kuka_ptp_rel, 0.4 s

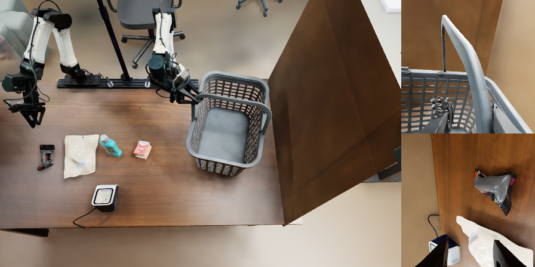R joints -25 71 39 -9 -20 73, 345 -343 162, 78 2 -62, -62 -1 -78, 37. L joints -1 76 61 13 -62 -15, 367 394 392, 49 87 -2, 85 -48 22, 33. Camera 919 392 1192, -45 1 -89, 0 100 1

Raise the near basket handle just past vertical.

R: GRIP(37.7)
L: PTP_REL {A1 -0.70, A2 -0.22, A3 -0.52, A4 0.90, A5 -1.00, A6 0.59}
L: GRIP(62.0)
